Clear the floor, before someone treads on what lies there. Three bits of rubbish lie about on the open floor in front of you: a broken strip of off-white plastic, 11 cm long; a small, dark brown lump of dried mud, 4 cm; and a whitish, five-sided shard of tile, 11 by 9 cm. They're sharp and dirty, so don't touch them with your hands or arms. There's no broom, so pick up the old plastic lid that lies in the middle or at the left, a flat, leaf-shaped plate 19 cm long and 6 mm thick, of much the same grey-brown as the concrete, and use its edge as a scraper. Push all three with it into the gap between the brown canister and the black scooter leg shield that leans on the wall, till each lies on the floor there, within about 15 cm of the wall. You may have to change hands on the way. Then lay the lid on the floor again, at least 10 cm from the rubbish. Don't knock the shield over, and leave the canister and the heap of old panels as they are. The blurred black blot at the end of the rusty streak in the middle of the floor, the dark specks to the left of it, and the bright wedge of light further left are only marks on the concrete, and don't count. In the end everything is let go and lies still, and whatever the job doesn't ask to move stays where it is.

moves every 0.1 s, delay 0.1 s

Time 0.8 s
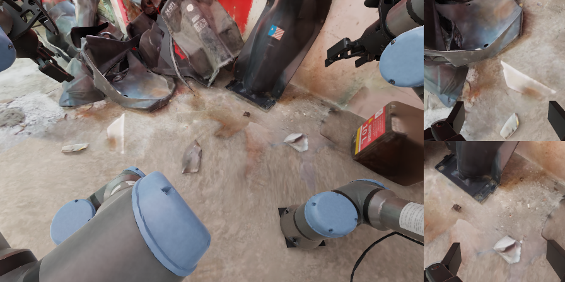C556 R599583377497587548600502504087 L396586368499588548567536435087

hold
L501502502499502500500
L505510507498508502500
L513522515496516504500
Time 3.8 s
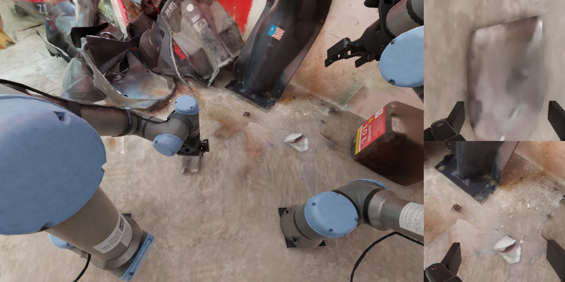C556 R599583377497587548600502504087 L484685355500600500400500504087

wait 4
L500502500
L500504500500499500500
L500505500
L500505500
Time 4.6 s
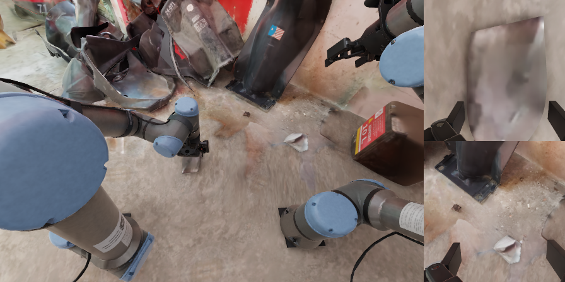C556 R599583377497587548600502504087 L484686355500600500400500504087

L500505500
L500506499
L500504499
L500502499
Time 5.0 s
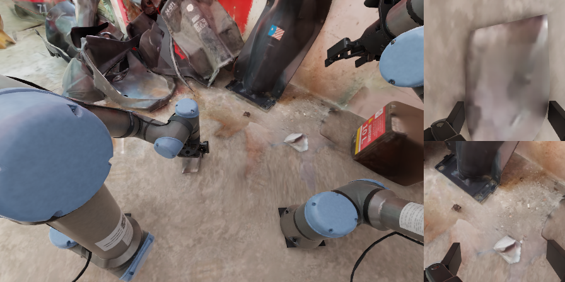C556 R599583377497587548600502504087 L484688355500600500400500503087

hold
hold
L500500500500500500460
L500500500500500500460
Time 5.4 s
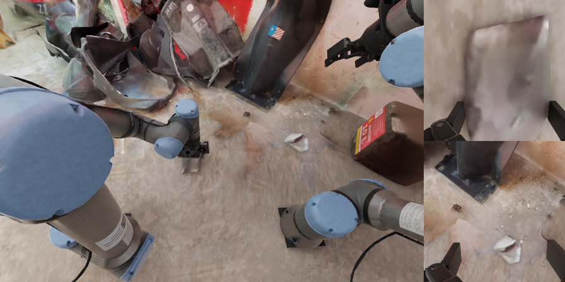C556 R599583377497587548600502504087 L484688355500600500400500503087

L500500500500500500460
L500500499500500500460
L500500500500500500460
L500500500500500500460
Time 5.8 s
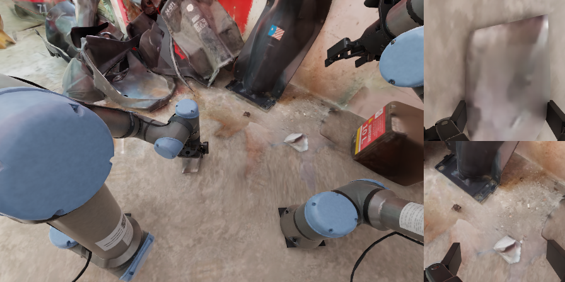C556 R599583377497587548600502504087 L484688355500600500400500503082

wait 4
L500494500
L500488500
L500483501
L500482502
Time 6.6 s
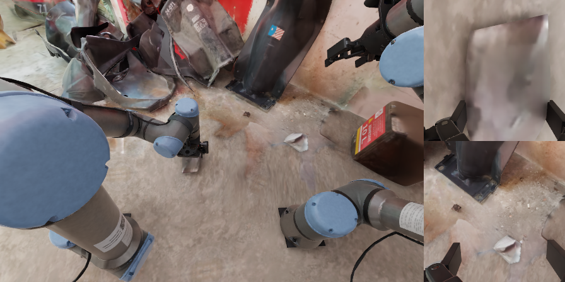C556 R599583377497587548600502504087 L484686354500600499400500503082

L501482502
L501482502
L501482501
L500482501
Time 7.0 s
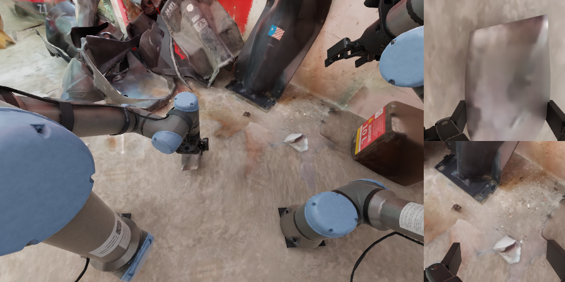C556 R599583377497587548600502504087 L484680354500600499400500503082

L500487502
L500493502501486500490
L501498502501473500490
L501498501501463500490
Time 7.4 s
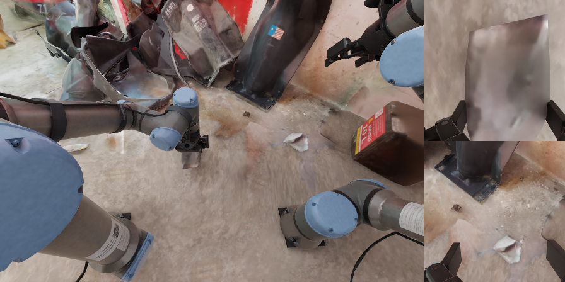C556 R599583377497587548600502504087 L484677354500600499400500494082

L500499501501463500490
L500499502500463500490
L500499502500463500490
L500499501500477500490
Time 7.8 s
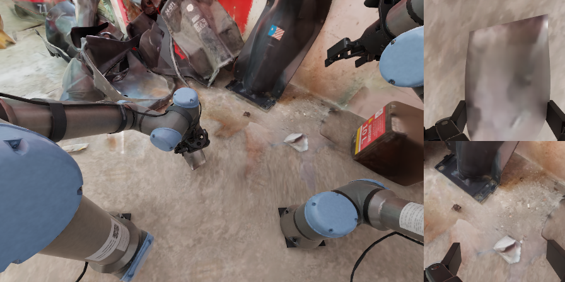C556 R599583377497587548600502504087 L484676354500600500414500449082

L500499501501490500490
hold
hold
hold
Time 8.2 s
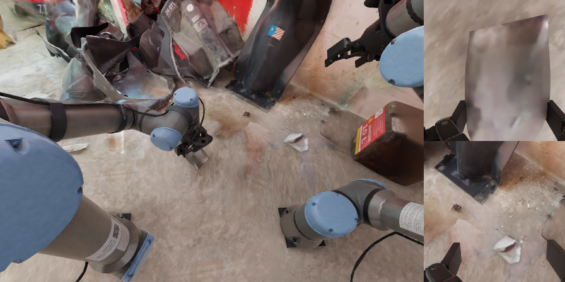C556 R599583377497587548600502504087 L484676354500600500422500437082

hold
L496500503500498501490
L484500511499492502490
L465500522498482504490
L445499533497472506490
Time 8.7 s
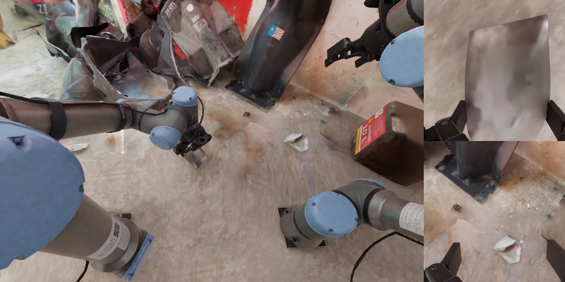C556 R599583377497587548600502504087 L480676356498600499426498433082

L427499537495464509490
L411498537494457511490
L396496533494452512490
L384494524494448513490
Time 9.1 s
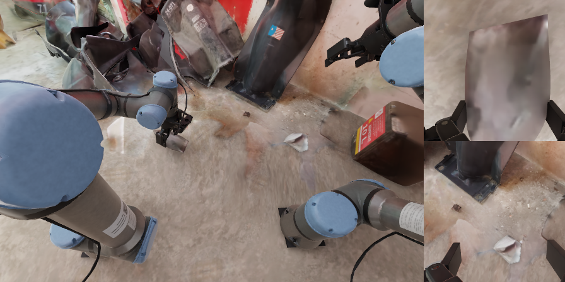C556 R599583377497587548600502504087 L453676369489599490465487407082

L376492513493445514490
L373491499491444515490
L375489486491445516490
L379488473490447516490
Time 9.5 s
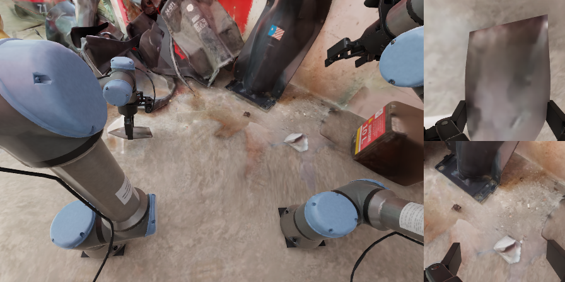C556 R599583377497587548600502504087 L408673372485595471535478409082

L387486463490449515490
L398486455490453514490
L412486451490458513490
L427487451490464511490
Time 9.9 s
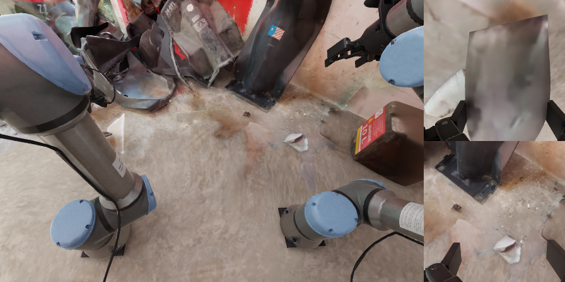C556 R599583377497587548600502504087 L368668359492587451585481452082

L443489456492470509490
L459492465494478507490
L476495478496487504490
L489497491498495501490
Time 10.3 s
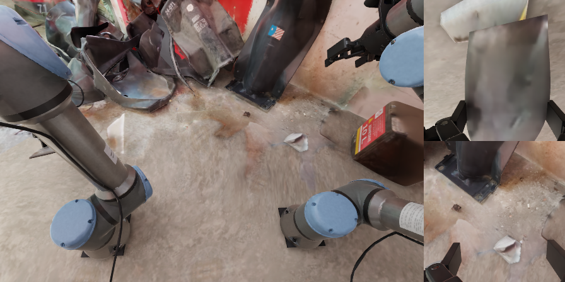C556 R599583377497587548600502504087 L349664344502582442598488486082

L497499498
hold
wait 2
L498502495
L497503489
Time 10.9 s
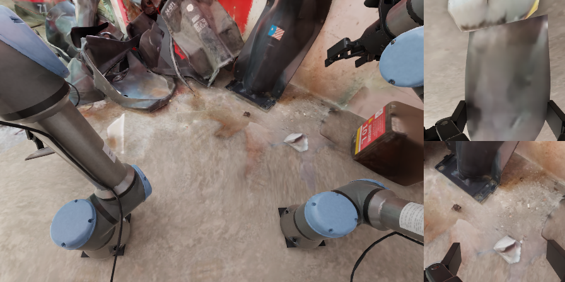C556 R599583377497587548600502504087 L347664342503581441599488489082

L496504484
L496503484
L496504484
L497504484
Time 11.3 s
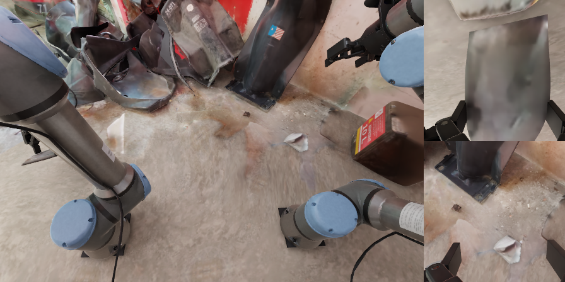C556 R599583377497587548600502504087 L346665337503581441599488489082

L498503488
L499507494
L500512498
L500516499
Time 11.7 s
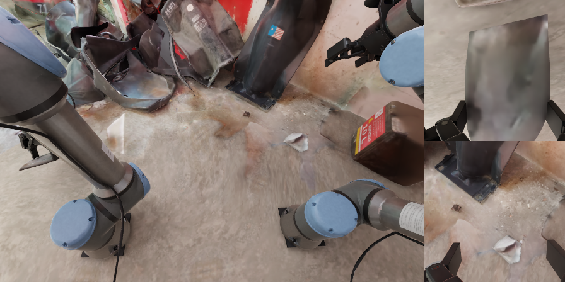C556 R599583377497587548600502504087 L345667334503581441599488489082

L500517498
L500517498
L501517498
L501513499
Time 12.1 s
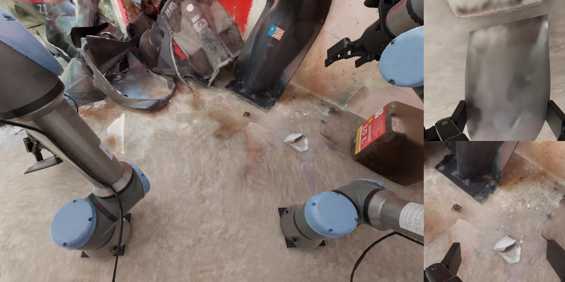C556 R599583377497587548600502504087 L345673333503581441599488489082

L499507505500502500490
L496502511500504500490
L494500516500505500490
L494500516500505500490
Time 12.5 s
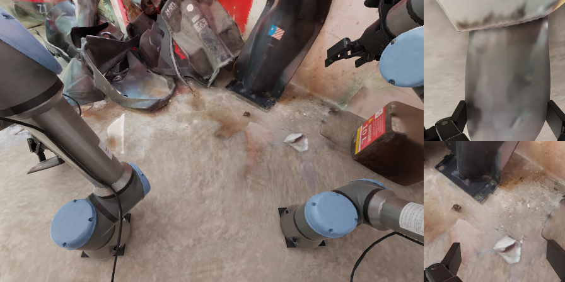C556 R599583377497587548600502504087 L344675335501581441598488486082

L495500516500505500490
L496500513500505500490
L494500513500507500490
L492500513500509500490
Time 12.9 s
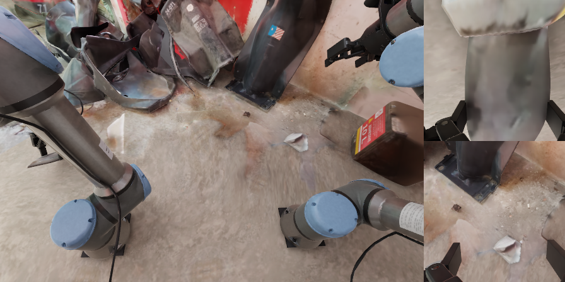C556 R599583377497587548600502504087 L342675341498581441597488480082

L491500515500512500490
L491500514500511500490
L492500514500511500490
L493500515500511500490
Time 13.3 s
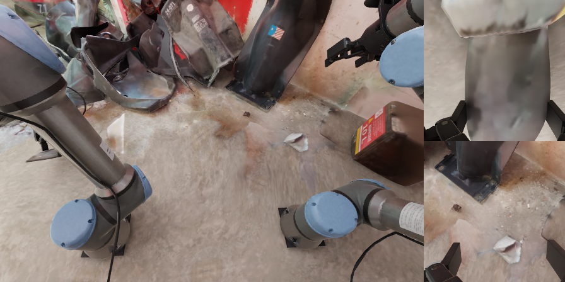C556 R599583377497587548600502504087 L339675345490581442594488467082

L493500516500512500490
L494500515500511500490
L494500515500510501490
L495500516500511501490
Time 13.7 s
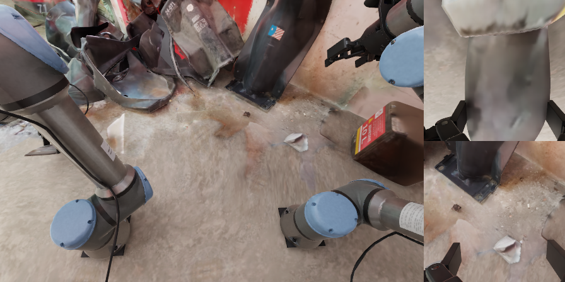C556 R599583377497587548600502504087 L337675351482581444588488454082

L495500517500512500490
L495500516500511500490
L496500516500511500490
L497500516500511500490
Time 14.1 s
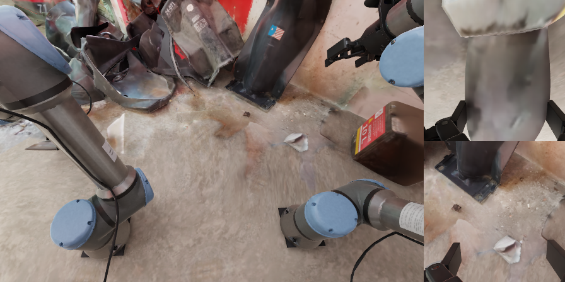C556 R599583377497587548600502504087 L335675356474581447581489442082

L498500517500512500490
L498501516500510500490
L499501516500511500490
L500501516499511500490
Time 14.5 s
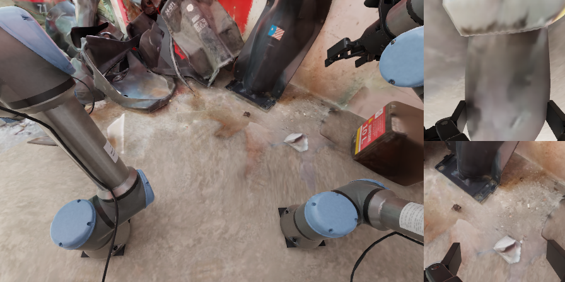C556 R599583377497587548600502504087 L334675362467581452572489432082

L500500517500512500490
L500501515500511500490
L501500515500511500490
L503501515499511500490
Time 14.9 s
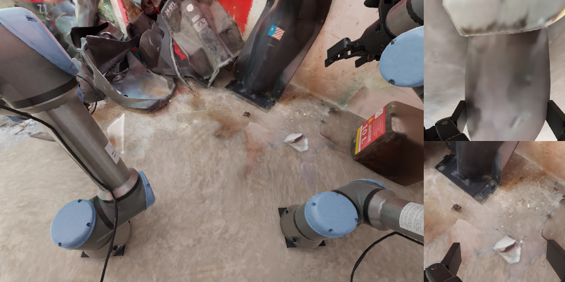C556 R599583377497587548600502504087 L334675368460581457562489422082

L504501516499511500490
L503501515500511500490
L504501515500511500490
L504501515500511500490
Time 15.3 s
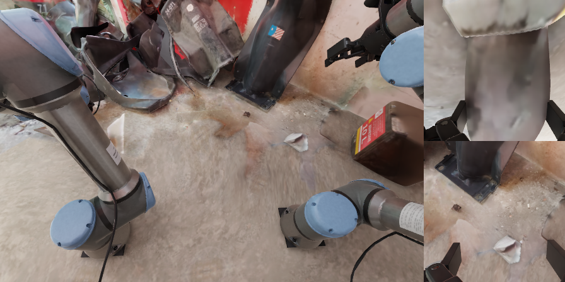C556 R599583377497587548600502504087 L335675374455581463550489414082

L505501516500511500490
L505501514500511500490
L506501514499511500490
L507501514499511500490
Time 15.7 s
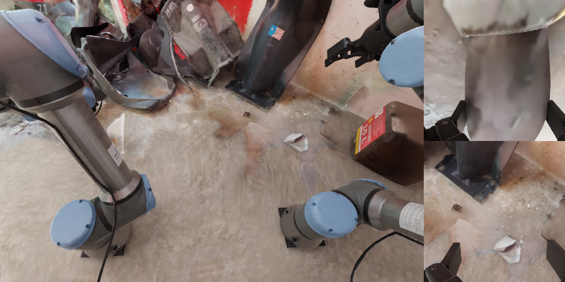C556 R599583377497587548600502504087 L337675380450581470538489408082

L508501515500511500490
L507501514500511500490
L508502514500511499490
L509501514499511499490
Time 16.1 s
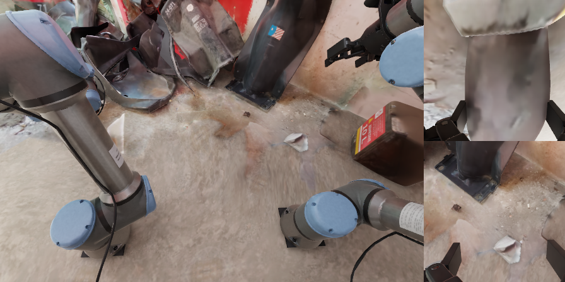C556 R599583377497587548600502504087 L339675385446581477525489404082

L510501514500511499490
L510501513500511500490
L510502512500511500490
L511502512500511500490
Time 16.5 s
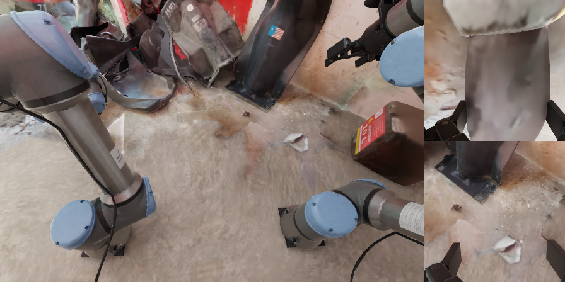C556 R599583377497587548600502504087 L342675390443581484511489401082

L512501512500512500490
L511501512500511500490
L512501511499511500490
L512501511500511500490
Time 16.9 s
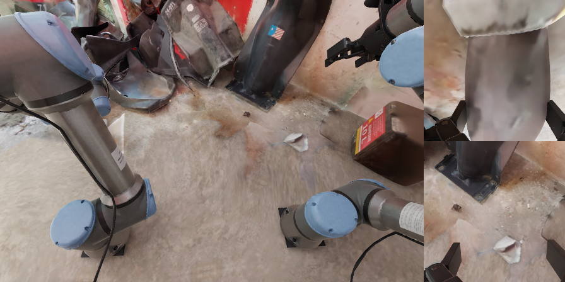C556 R599583377497587548600502504087 L346675394442581493497489401082

L514502510500512500490
L512501510500511500490
L513501509500510499490
L514501509500510499490
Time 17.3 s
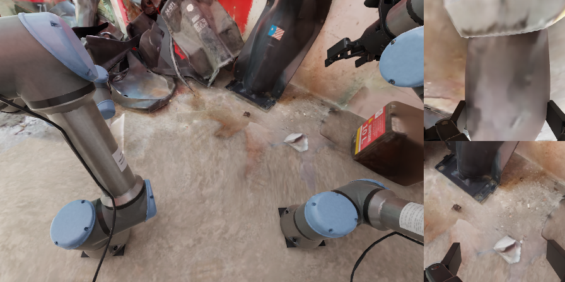C556 R599583377497587548600502504087 L350675398441581501483489402082

L516501508500511500490
L515499509500512500490
L516500505500508500490
L516500502500505500490
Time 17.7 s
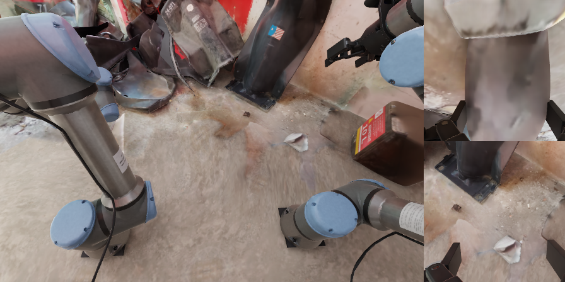C556 R599583377497587548600502504087 L355675401442581509470489405082

L518500499
L517499499500503500490
L517499499
L517500498500503500490
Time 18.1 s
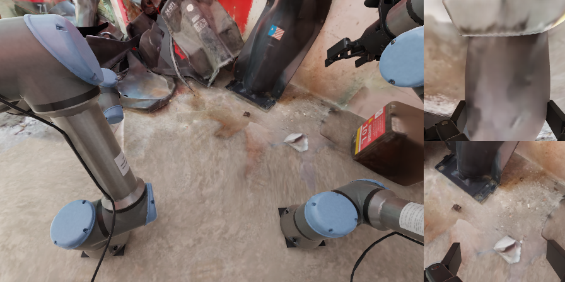C556 R599583377497587548600502504087 L361675401442581511466489406082

L513499499
L513499498
L514499498
L517500496
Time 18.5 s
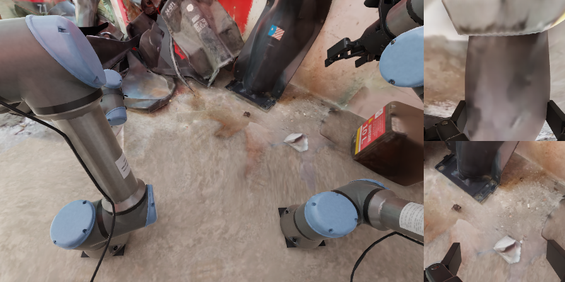C556 R599583377497587548600502504087 L366675401442581512465489407082

L516500496
L516500496
L517500496
L517500496
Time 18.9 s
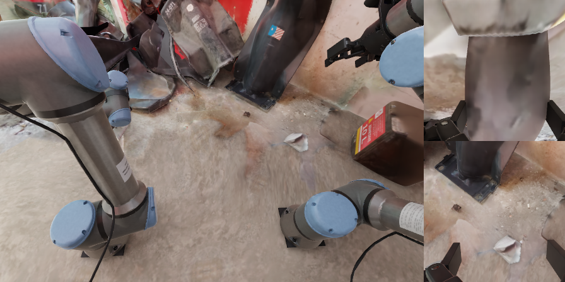C556 R599583377497587548600502504087 L372675400442581512465489407082

L516499496
L504499498
L492498501
L486498502
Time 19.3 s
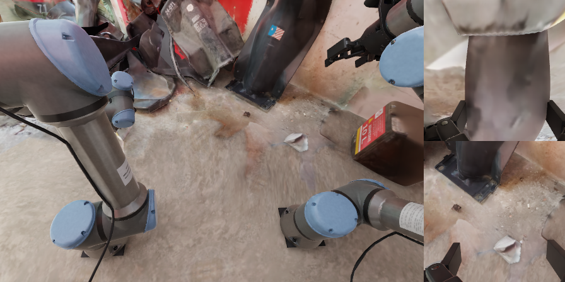C556 R599583377497587548600502504087 L376675399442581512465489407082

L490493503
L494488502
L496483502
L496483501
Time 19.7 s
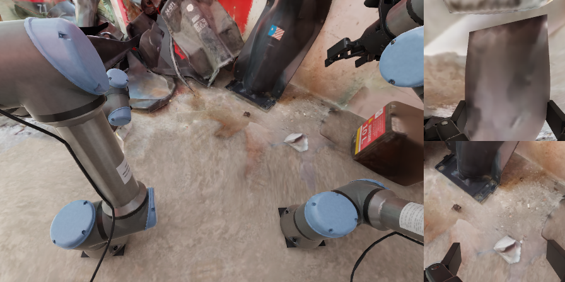C556 R599583377497587548600502504087 L372672399442581512465488407082

L496483501
L496483502
L496483502
L496483502
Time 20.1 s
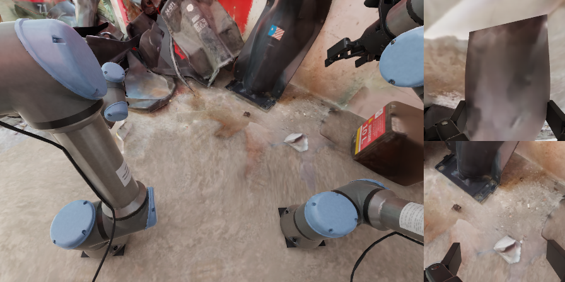C556 R599583377497587548600502504087 L371667400442581512465488407082

L497488501
L499493501
hold
hold
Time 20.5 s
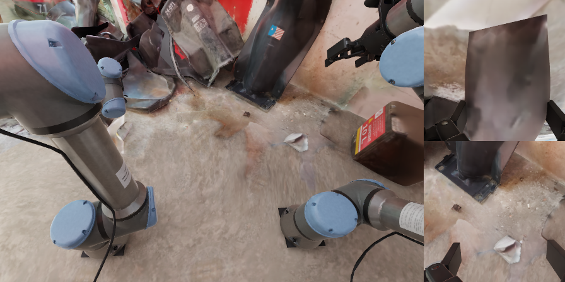C556 R599583377497587548600502504087 L370663400443581512465489407082

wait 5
L502500500501499499490
L509501498504497495490
L519501496509492490490
L530501493512487484490
L538501491514483480490
L545499489515480477490
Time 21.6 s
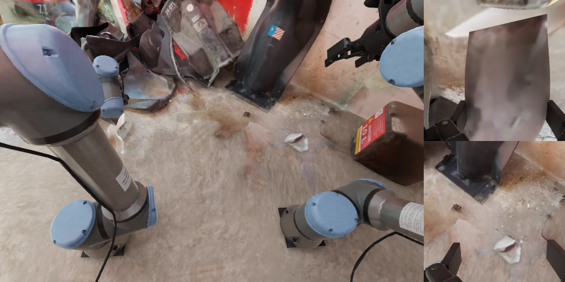C556 R599583377497587548600502504087 L378663399453587516475504403082

L550498487515478475490
L552496486513476474490
L552495485511476474490
L549494485509478476490
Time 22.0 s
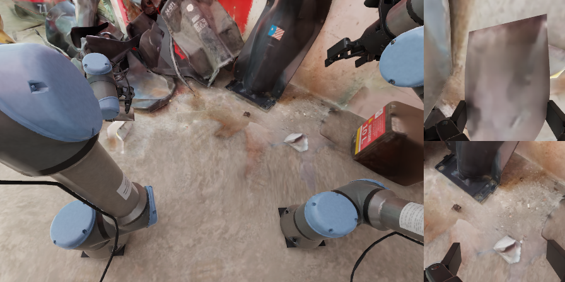C556 R599583377497587548600502504087 L396661394476595522507525403082

L543493486506481479490
L533494489504485484490
L521497493502490490490
L509500496501496495490
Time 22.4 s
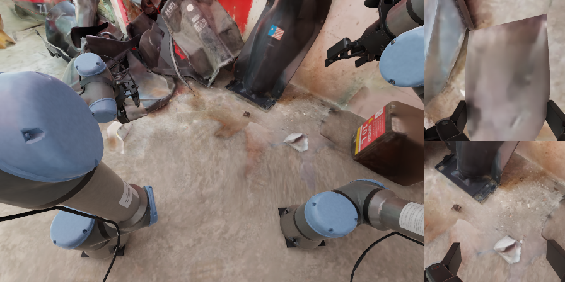C556 R599583377497587548600502504087 L410659390494596527535527410082

L503501498
hold
hold
hold
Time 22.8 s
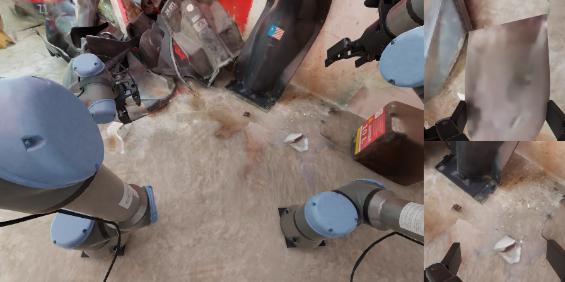C556 R599583377497587548600502504087 L412659390497596527538526411082

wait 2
L502501500
L507501500500498498490
L514502501500496496490
L522502502501493493490
L529502502501492491490
L535501502501490488490
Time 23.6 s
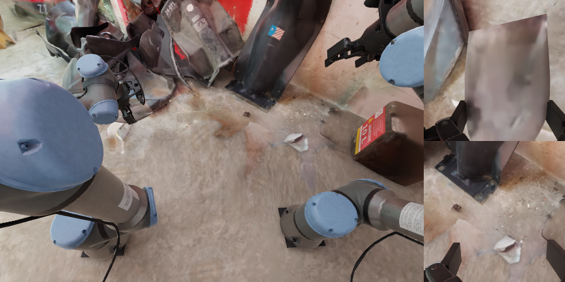C556 R599583377497587548600502504087 L417659390501596528544524414082

L541501501499489486490
L546501499498487484490
L551501498497486484490
L554499497497484483490
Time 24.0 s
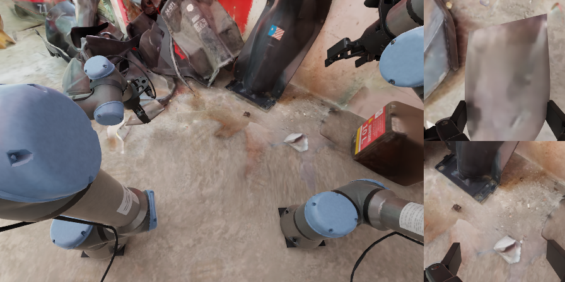C556 R599583377497587548600502504087 L432659390514595528560514421082

L557499494495484481490
L558497491493483480490
L560496488491484480490
L561495485489483481490
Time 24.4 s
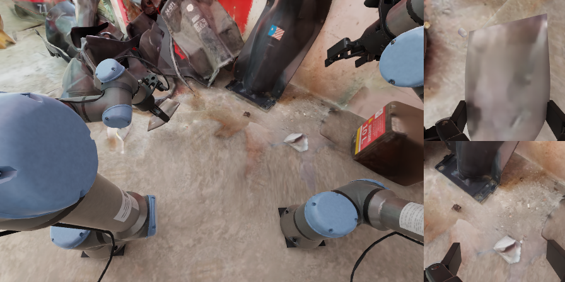C556 R599583377497587548600502504087 L453658388531592526576493435082

L560494483488484481490
L558493481486484481490
L555492479485485482490
L553491478484486483490
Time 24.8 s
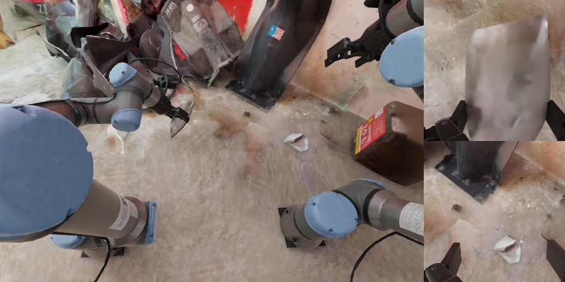C556 R599583377497587548600502504087 L475656382547586520582465455082

L550490477484487485490
L546490477484488486490
L541491477484489487490
L537491478484490489490
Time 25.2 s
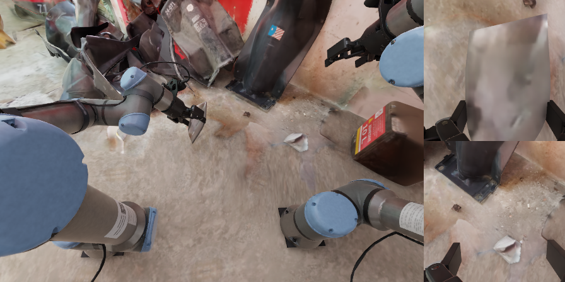C556 R599583377497587548600502504087 L493652373560579512579443478082

L532492480485492491490
L527492483487493492490
L521493487490495493490
L515495490493496495490
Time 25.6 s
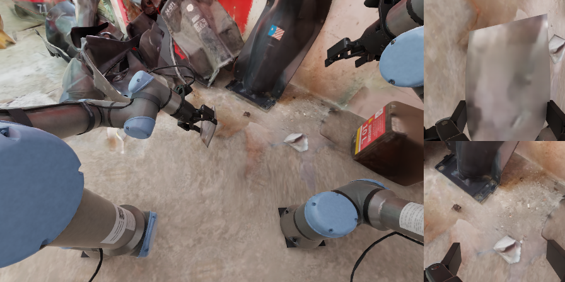C556 R599583377497587548600502504087 L504649366569573505573431498082

L509498494495498498490
L504499497
hold
hold
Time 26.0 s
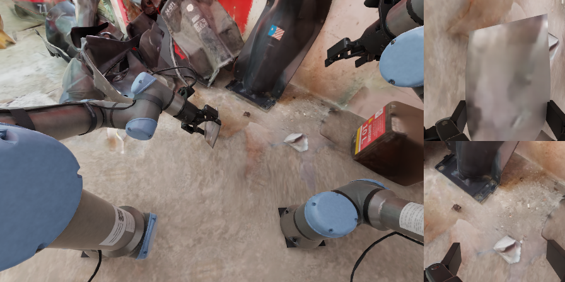C556 R599583377497587548600502504087 L507648364571571503571429504082

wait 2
R493504503499500502500
R475514512498498506500
R449530522496496513500
R424545528493494518500
